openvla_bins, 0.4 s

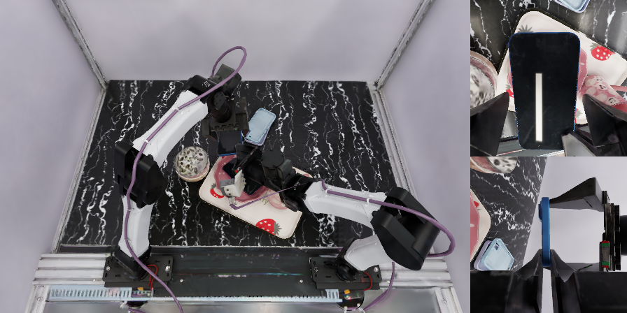R 9 -21 899, -74 -36 57, -24 -66 -72, 8. L -16 -71 936, 21 19 96, 98 -12 -19, 87. Camera 959, 0 -50 -86

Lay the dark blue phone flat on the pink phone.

128 128 128 128 128 128 0 127 129 130 128 127 128 255
